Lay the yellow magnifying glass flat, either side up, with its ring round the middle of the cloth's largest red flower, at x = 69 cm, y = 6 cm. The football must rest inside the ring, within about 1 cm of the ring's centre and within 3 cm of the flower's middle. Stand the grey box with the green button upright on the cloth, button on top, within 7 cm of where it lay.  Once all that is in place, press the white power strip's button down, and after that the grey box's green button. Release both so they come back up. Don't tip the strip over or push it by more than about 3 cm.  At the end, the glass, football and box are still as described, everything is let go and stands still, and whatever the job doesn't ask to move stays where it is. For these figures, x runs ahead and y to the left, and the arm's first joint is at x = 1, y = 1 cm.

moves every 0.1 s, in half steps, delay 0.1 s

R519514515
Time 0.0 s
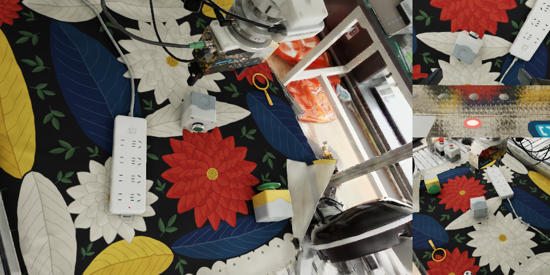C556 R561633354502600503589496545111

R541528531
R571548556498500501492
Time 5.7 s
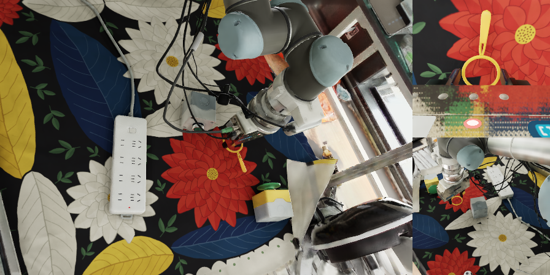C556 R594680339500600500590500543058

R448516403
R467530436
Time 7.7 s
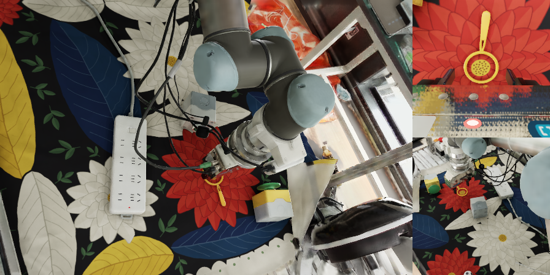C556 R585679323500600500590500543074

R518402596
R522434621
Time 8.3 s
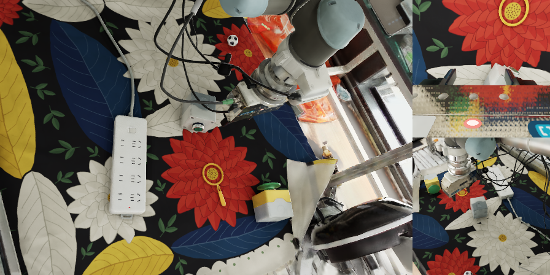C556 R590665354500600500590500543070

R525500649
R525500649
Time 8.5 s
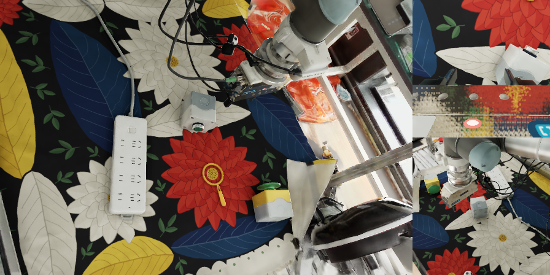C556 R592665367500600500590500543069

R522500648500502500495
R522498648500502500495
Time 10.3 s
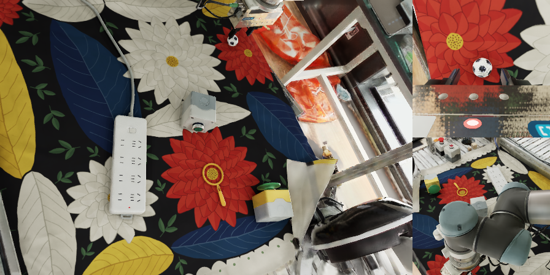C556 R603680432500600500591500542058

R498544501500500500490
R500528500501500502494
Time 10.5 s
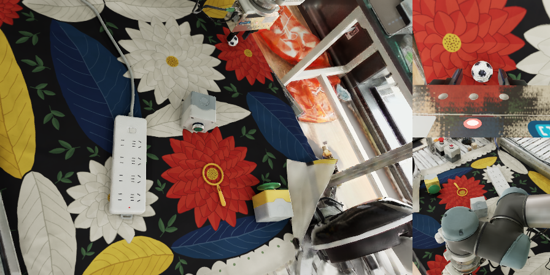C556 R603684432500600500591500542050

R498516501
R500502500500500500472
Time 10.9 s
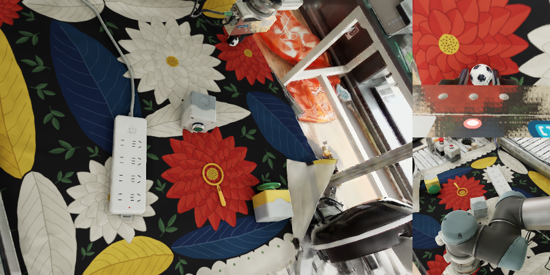C556 R603686432500600500591500542034

R500500500500500500486
R500500500500500500486
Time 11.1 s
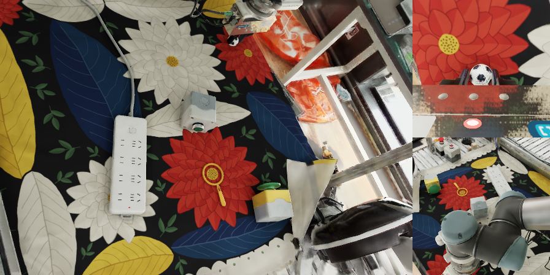C556 R603686432500600500591500542033

R500500500500500500486
R498472492
R497444486
R490440437499490498490
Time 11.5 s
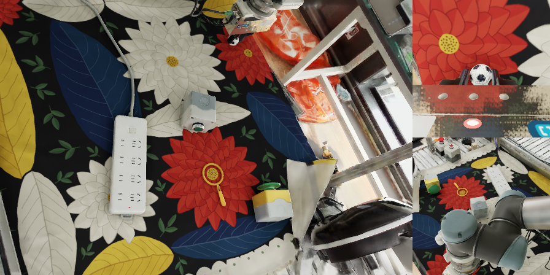C556 R603684431499600500591500542033

R484458394499482498490
R477482359500476500490
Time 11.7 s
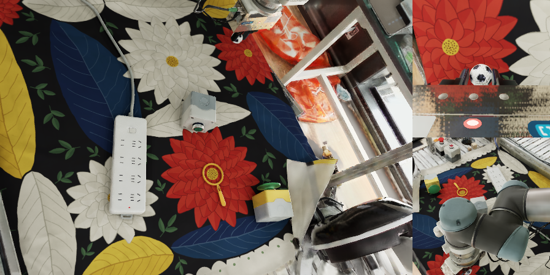C556 R602679425500600500589500545033

R477492354500476500490
R476502353500476500490
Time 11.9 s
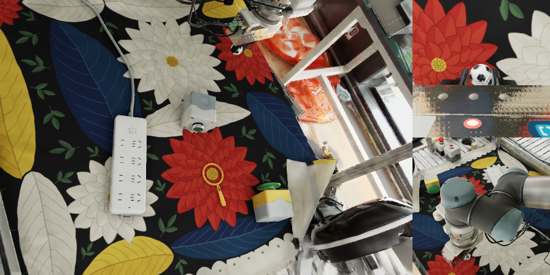C556 R600677413500600500585500552033

R476500353500476500490
R477500354500478500490
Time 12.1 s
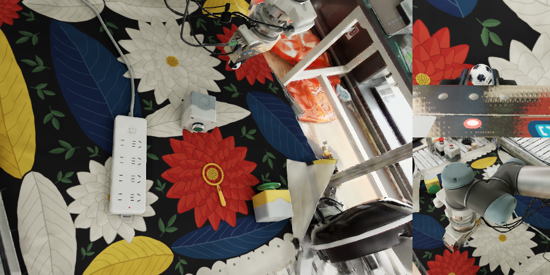C556 R598677399500600500581500559033

R476500353500476500490
R474502354500476500490
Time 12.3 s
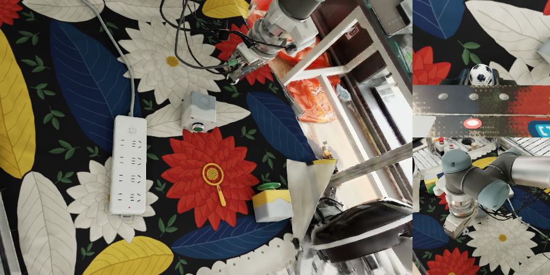C556 R595677382500600500575500566033

R476502353500476500490
R475502355501478502490
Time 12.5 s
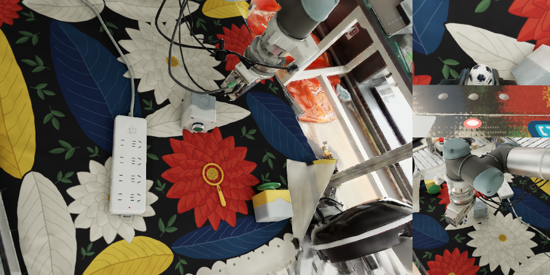C556 R593677372500600500571500570033

R476500353500476500490
R474500354500476500490
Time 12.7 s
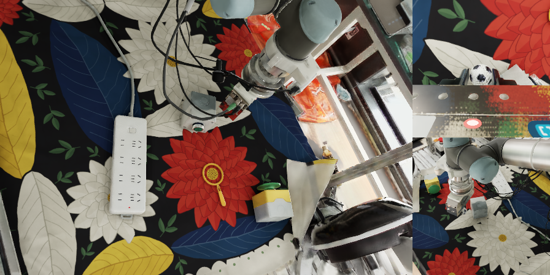C556 R591677359500600500566500575033

R474500354500476500490
R476502357501478502490
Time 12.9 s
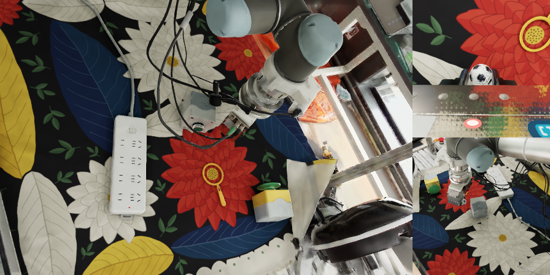C556 R589677345500600499560500580033

R477504359500478500490
R483522401500484500490
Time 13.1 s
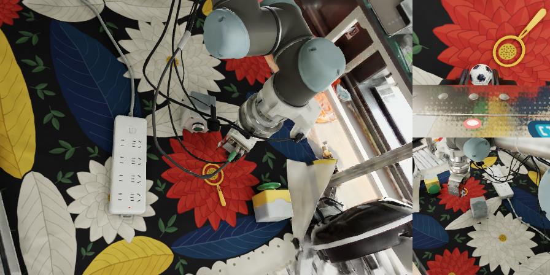C556 R587677332500600499554501584033

R488538441500490500490
R494532480
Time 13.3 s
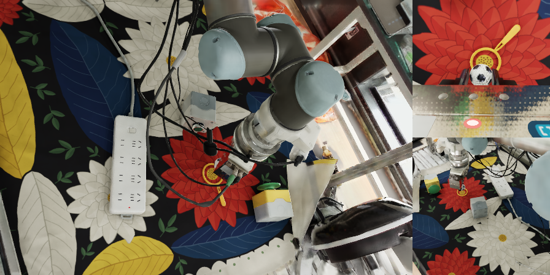C556 R586680323500600500549501587033

R496512488
hold
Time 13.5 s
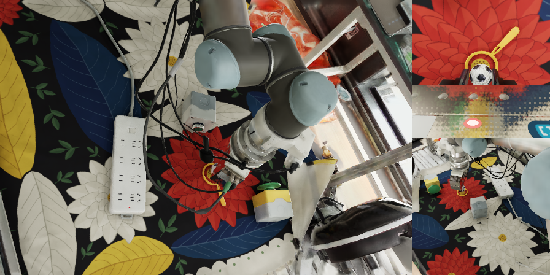C556 R585682322500600499549501587033

hold
hold
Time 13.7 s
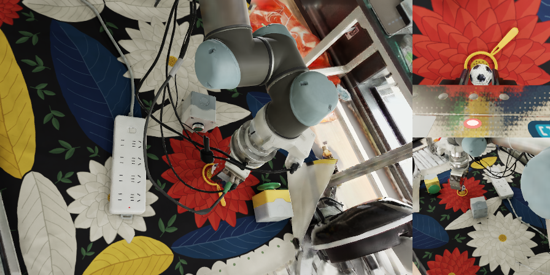C556 R585681322500600499549501587033

hold
R498520501
R498538501
R498536501
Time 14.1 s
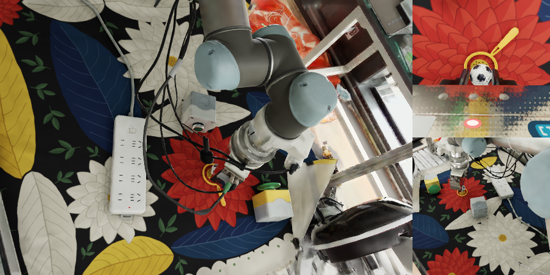C556 R585683322500600499549501587033

R498518501
R500504500500500500516
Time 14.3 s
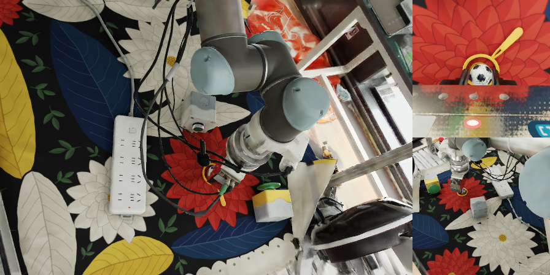C556 R585686322500600499549501587033

R498502501502500499516
R498502501502500499512
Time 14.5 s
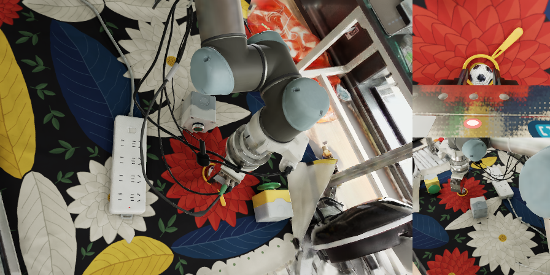C556 R585686322500600499549501587041

hold
hold
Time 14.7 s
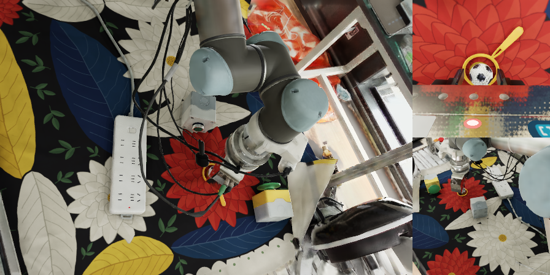C556 R585686322500600500549500587048

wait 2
R500474500
R500446500
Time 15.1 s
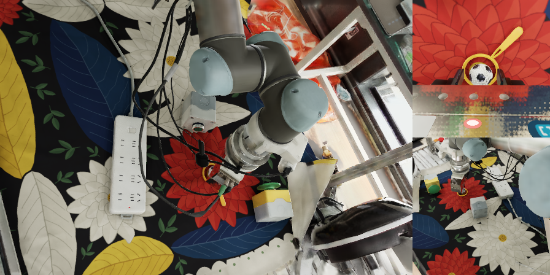C556 R585686322500600500549500587048

R493406517510516506508
R486388534517532511508
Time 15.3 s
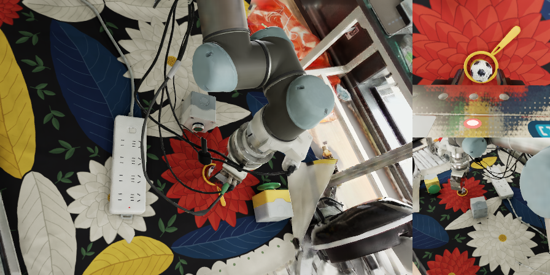C556 R585681322499600501550499587049

R478408554530552518515
R475444565535560520511
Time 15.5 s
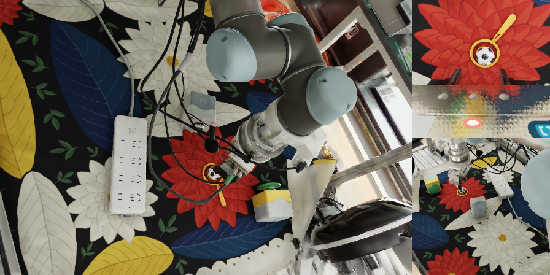C556 R583671326496600508560496580057

R473478570540566522517
R471488571539566523512
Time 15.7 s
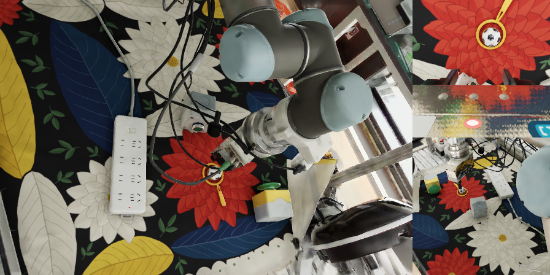C556 R581667332492597521575492566068

R470496569539564523517
R470496569539564523512
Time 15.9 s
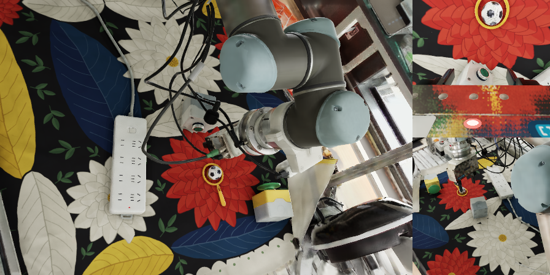C556 R578666339491593535587491548078

R474498567540564520517
R476496566538564521511
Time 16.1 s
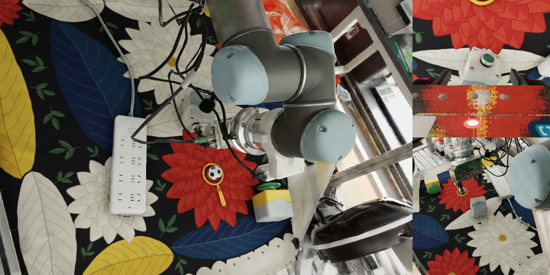C556 R575666345493587548596492528089

R481502550529550517510
R485506537520536512505
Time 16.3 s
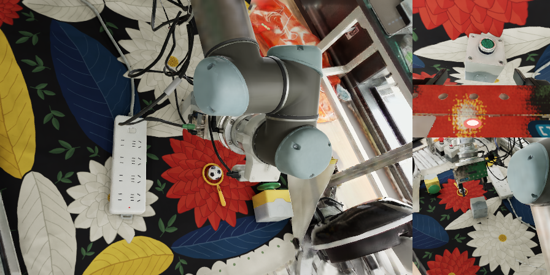C556 R573666351498581559600497508098

R493506517509516504500
R497502508505506502500
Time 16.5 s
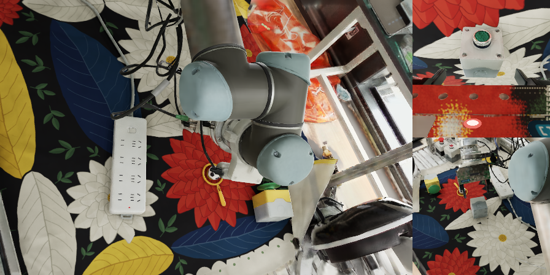C556 R572667354501577564600500498101

R500496500
hold
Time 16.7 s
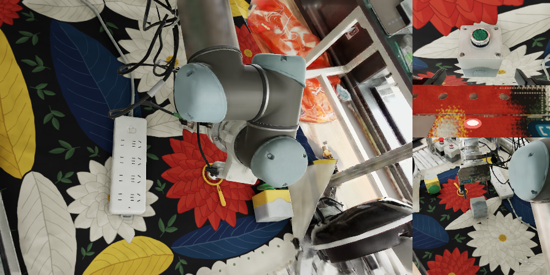C556 R572667355502576565600500497101

hold
hold
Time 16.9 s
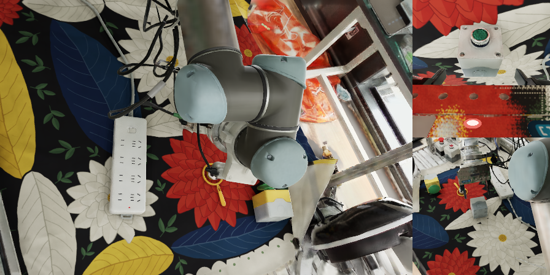C556 R572667355502576565600500497101

R500520504
R500540509
R501562520500500500492
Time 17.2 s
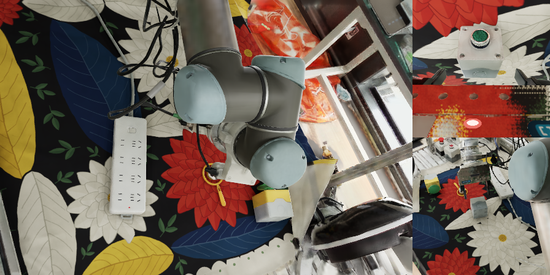C556 R572669355502576565600500497101

R503564523498500501492
R503556528498500501486
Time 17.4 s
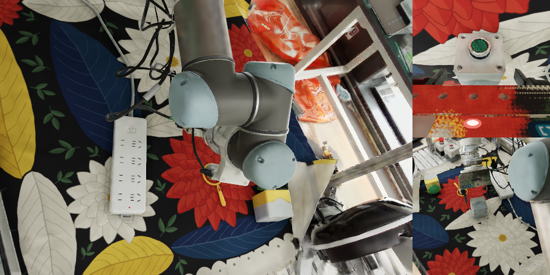C556 R572676357502576565600500497094

R503544528500500500490
R501524520500500500494
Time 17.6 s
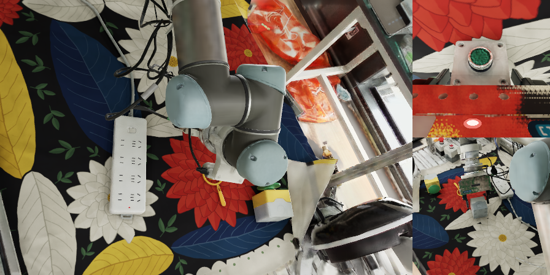C556 R572680359501577564600500497088

R501512511
R501498502499500498468
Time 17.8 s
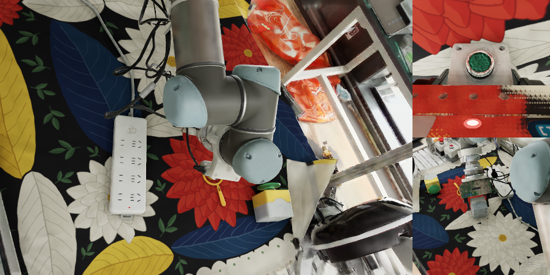C556 R572682361501576564600500497085

R500498500500500500468
R500496500500500500481
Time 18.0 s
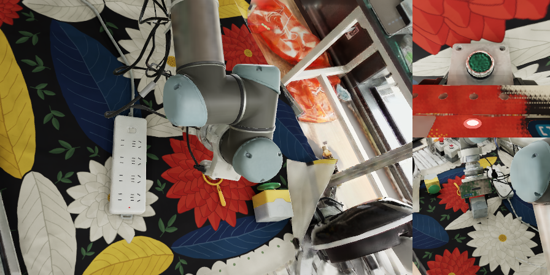C556 R572682361502577564600500497071

R500498500500502500483
R501500502500500500483
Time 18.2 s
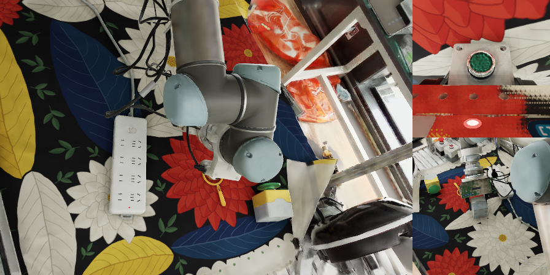C556 R572682361501577564600500497070

R500500500500500500483
hold
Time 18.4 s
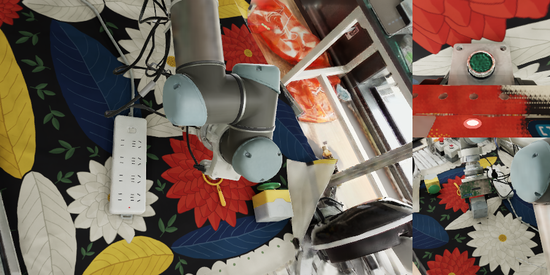C556 R572682361502577564600500497070

hold
hold
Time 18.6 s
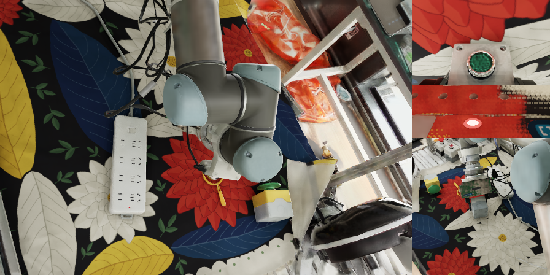C556 R572682361501577564600500497070

R502488499484500499490
R501478497467500501490
R499468498440500501490
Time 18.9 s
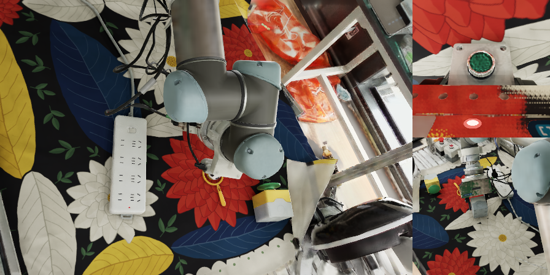C556 R572681360502580560600500497070

R500468496427500502490
R498474496418500502490
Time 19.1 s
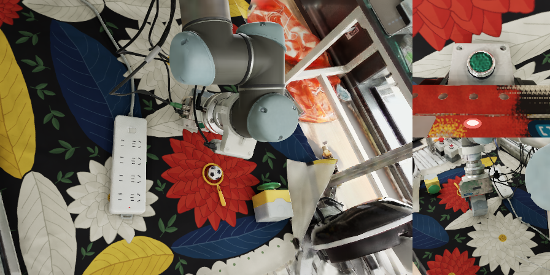C556 R572678360501590544600500497070

R500480496419500503490
R500490496419500503490
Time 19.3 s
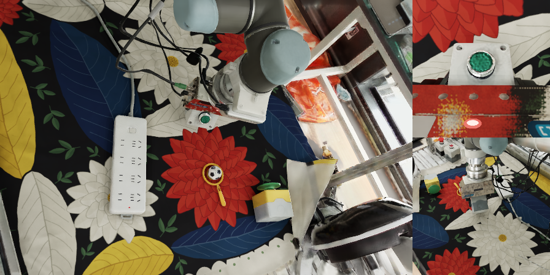C556 R572676359501598518600500497070

R500496496416500503490
R500502496425500503490
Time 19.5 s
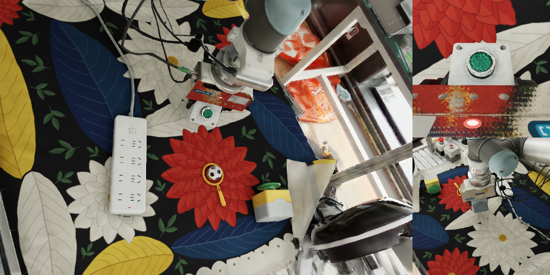C556 R572675359500600492600500497070

R498504496436500502490
R500506496445500501490
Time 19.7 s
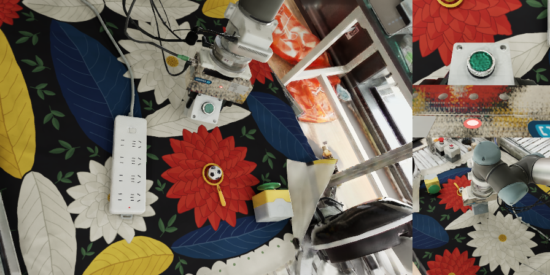C556 R572675358499595469600500497070

R499508498445500501490
R499508498447500502490
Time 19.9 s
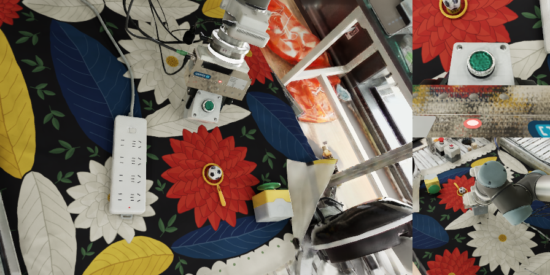C556 R572676358499588452600500497070

R499510498449500501490
R499510498456500502490
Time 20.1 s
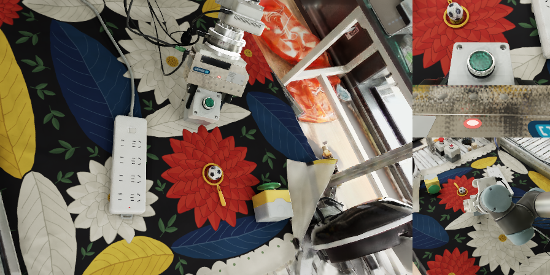C556 R572676357498578438600500497070

R500510500461500502490
R498506501478500500490
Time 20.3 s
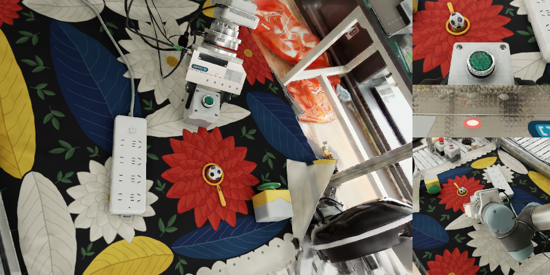C556 R572677357498569427600500497070

R498504501491500500490
hold
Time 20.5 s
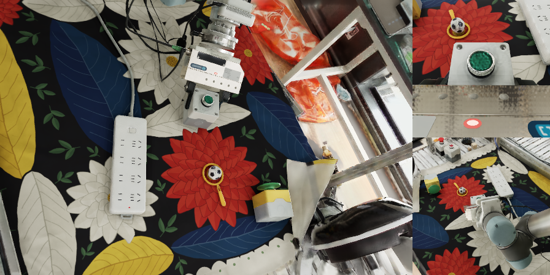C556 R572678357498563423600500498070

hold
hold
